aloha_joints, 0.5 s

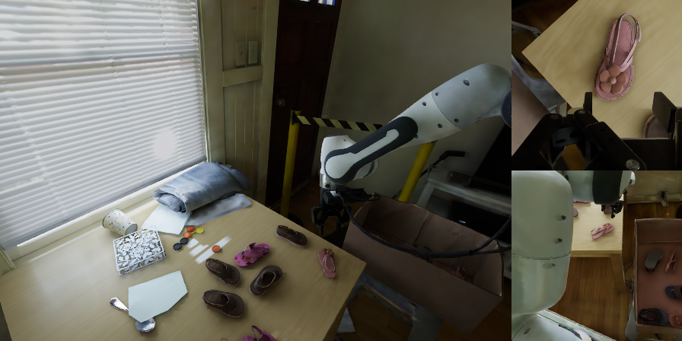R joints 0 48 9 -95 2 127 30, 590 124 111, -29 12 -95, 39 92 0, 62. Camera 176 702 754, 73 -45 -52, -51 -86 3
[0.007, 0.831, 0.162, -1.656, 0.034, 2.219, 0.527, 0.70]

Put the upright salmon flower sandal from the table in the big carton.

[0.018, 0.925, 0.158, -1.653, 0.025, 2.308, 0.528, 0.70]
